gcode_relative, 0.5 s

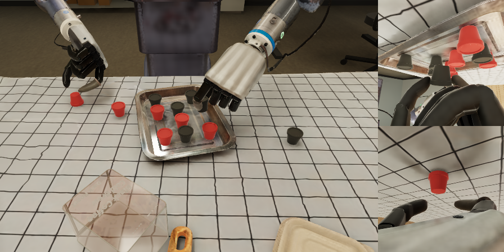R 318 -232 48, 63 -32 -71, 46 89 0, 38, tips 0 94 120, -10 128 143, -23 81 103, -33 82 79, -50 83 72. L 397 62 62, -32 -73 -61, 91 -40 0, 29, tips 15 93 117, 37 118 140, 35 78 87, 45 82 71, 57 85 57. Camera 863 31 362, -79 1 -62, 0 100 1

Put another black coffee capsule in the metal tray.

T1 G91 G1 X-0.7 Y-1.5 Z-9.9 A-0.3 B0.1 C-0.2 S45.1
T2 G91 G1 X1.0 Y-0.8 Z-9.0 A-0.1 B0.1 C0.0 S10.2
